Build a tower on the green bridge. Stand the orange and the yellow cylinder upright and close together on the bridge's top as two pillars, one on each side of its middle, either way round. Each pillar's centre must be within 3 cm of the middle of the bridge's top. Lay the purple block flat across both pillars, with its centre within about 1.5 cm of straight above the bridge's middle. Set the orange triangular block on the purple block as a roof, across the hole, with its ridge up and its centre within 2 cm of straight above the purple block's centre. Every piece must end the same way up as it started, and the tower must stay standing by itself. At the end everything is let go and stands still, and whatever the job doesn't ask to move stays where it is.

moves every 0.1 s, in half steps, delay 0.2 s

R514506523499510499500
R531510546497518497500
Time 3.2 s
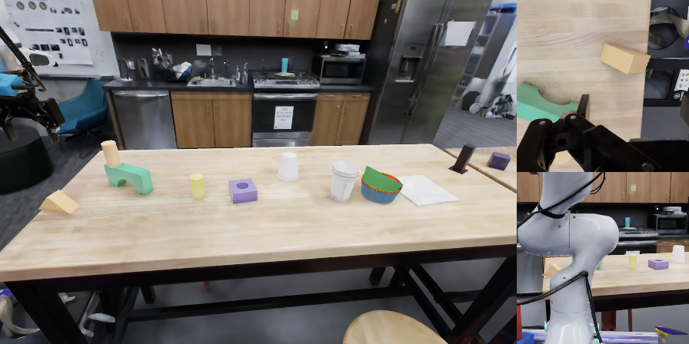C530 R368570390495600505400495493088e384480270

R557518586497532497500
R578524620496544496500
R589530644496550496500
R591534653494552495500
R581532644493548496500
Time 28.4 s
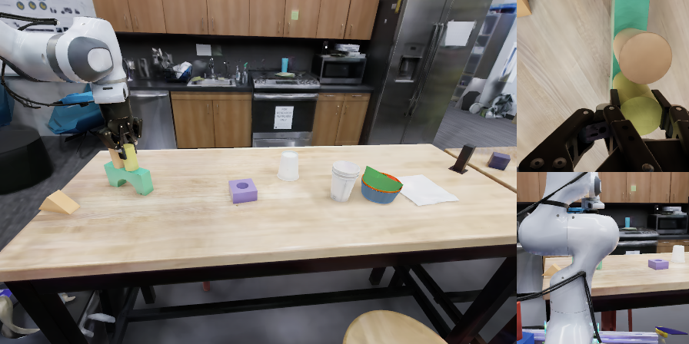C530 R405591419500600500538499593036e389485307

R498500496
R498500496
R498500496
R498500496
R498500496
R498500496
R498500496
R498500496
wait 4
R500502500
R499504501
R499504501500500500532
R499504501500500500532
R499504501500500500532
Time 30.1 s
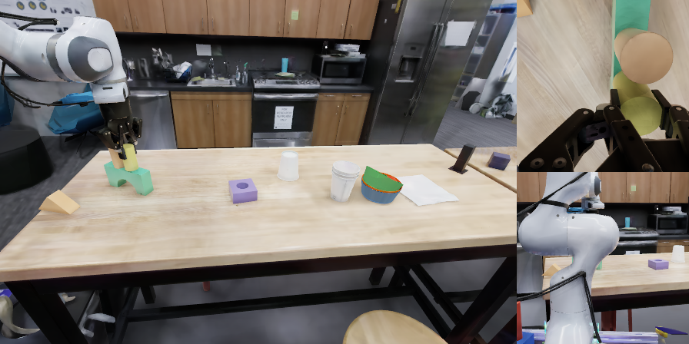C530 R405591419500600500537500593036e389485307

R500504500500500500524
R500504500500500500514
hold
hold
hold
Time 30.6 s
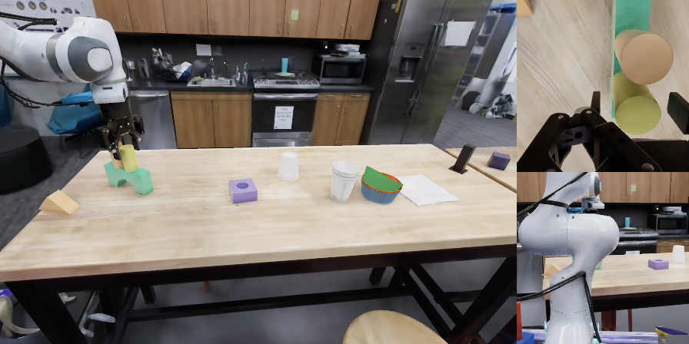C530 R405591419500600500537500593069e389485307

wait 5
R500470500
R501442501
R527406500500492500500
R552378496500482500500
R600412490500472500520
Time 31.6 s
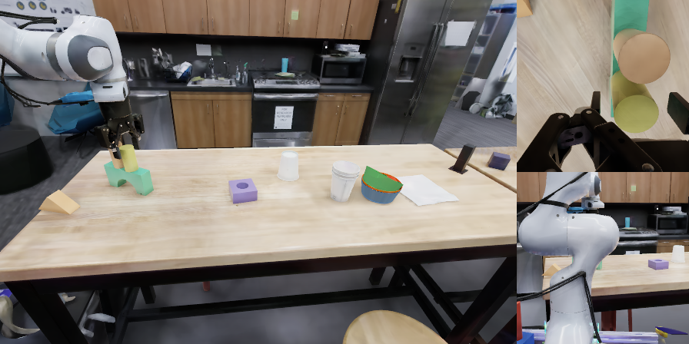C530 R405589420500600500537500593069e389485307

R638458486500468500520
R658514482499466501517
R661550485496464502507
R654570495497462503500
R649576507501462501500
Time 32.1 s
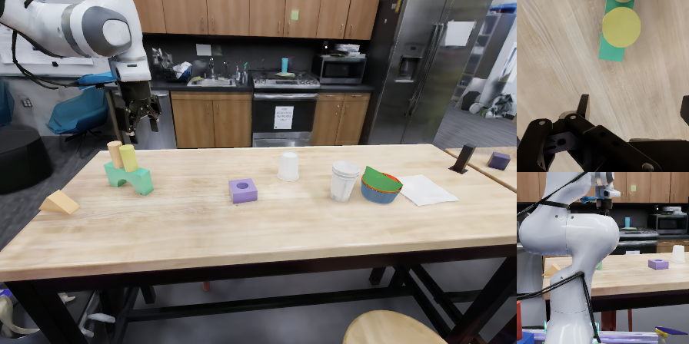C530 R425578417501600500523499597089e392484305

R649578513501462501500
R651574514503462500500
R655572515503462500500
R658572515503464500500
R657570514503464500500
